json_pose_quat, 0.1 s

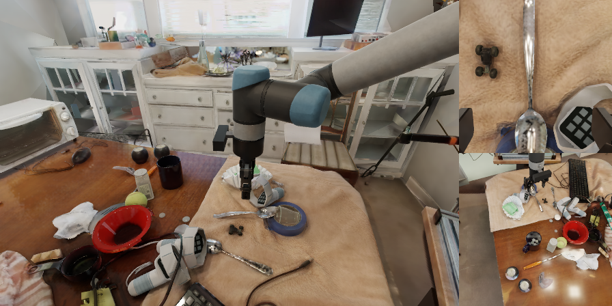R 582 89 125, 0 0 -100, 42 -91 0, 85. Camera 370 510 511, 46 -72 -52, -85 -53 -1
{"arm": {"position": [0.582, 0.089, 0.125], "rotation": [0.001, -0.976, -0.217, 0.000], "gripper": 0.085}}

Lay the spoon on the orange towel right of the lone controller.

{"arm": {"position": [0.592, 0.099, 0.102], "rotation": [0.001, -0.973, -0.230, 0.000]}}
